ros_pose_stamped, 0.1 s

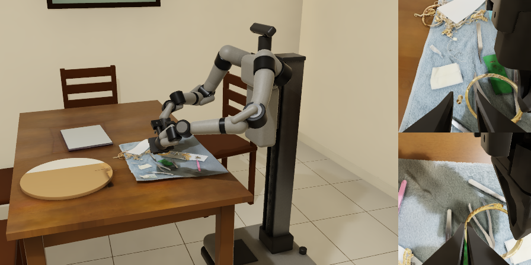R 439 -2 101, 0 50 -87, 100 0 0, 2. L 501 7 103, 6 -77 -64, -100 -7 -1, 24. Camera 916 1697 819, -32 -88 -34, -94 34 0
right_pose: {position: {x: 0.4388, y: -0.0018, z: 0.1011}, orientation: {x: -0.685, y: -0.682, z: -0.181, w: 0.183}}
right_gripper: {position: 0.0024}
left_pose: {position: {x: 0.5010, y: 0.0073, z: 0.1029}, orientation: {x: 0.660, y: -0.619, z: 0.315, w: 0.286}}
left_gripper: {position: 0.0242}

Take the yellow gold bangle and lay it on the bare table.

right_pose: {position: {x: 0.4387, y: -0.0017, z: 0.1011}, orientation: {x: -0.685, y: -0.682, z: -0.181, w: 0.183}}
right_gripper: {position: 0.0000}
left_pose: {position: {x: 0.5003, y: 0.0044, z: 0.0954}, orientation: {x: 0.661, y: -0.621, z: 0.310, w: 0.285}}
left_gripper: {position: 0.0240}
